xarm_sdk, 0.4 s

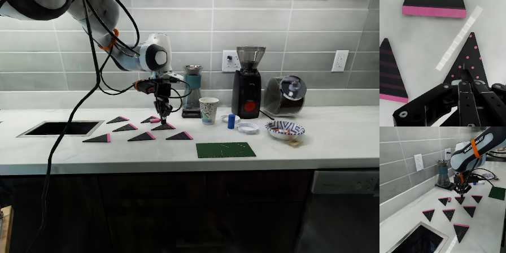R 649 323 35, -1 -1 -100, 1 100 -1, 1. Camera 261 -426 351, 53 76 -38, 82 -58 0
arm.set_servo_cartesian([648.8, 322.7, 35.0, -179.5, -0.3, 179.2])
arm.set_gripper_position(7)

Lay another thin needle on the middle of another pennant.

arm.set_servo_cartesian([651.7, 330.8, 29.8, -179.8, -0.4, 176.4])
arm.set_gripper_position(1)
